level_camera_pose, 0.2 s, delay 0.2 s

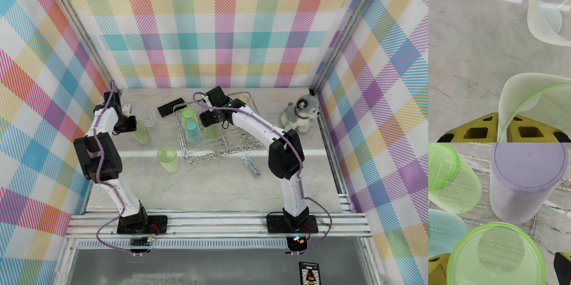R -20 799 605, -29 80 52, 86 -1 50, 73. L -404 859 580, -1 95 32, 99 -4 15, 5. Camera 960, -1 86 50, 100 1 0
R495700401471580552586499550073 L399715395499595532599496515005

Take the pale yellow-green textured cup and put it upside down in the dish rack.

R499681390449566554585532541092 L410687389526576560590459514000
